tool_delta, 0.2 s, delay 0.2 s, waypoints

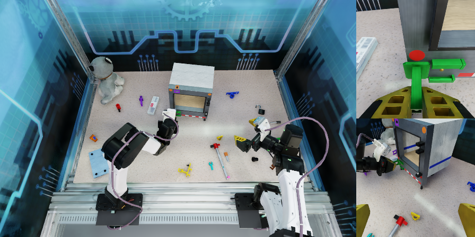R 260 760 395, -66 31 68, 72 -1 70, 93. L -49 933 559, 14 41 90, 99 2 -16, 8. Camera 984, -1 86 51, 100 1 0

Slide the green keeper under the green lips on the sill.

R500500501500501499500 L500510500500500500492
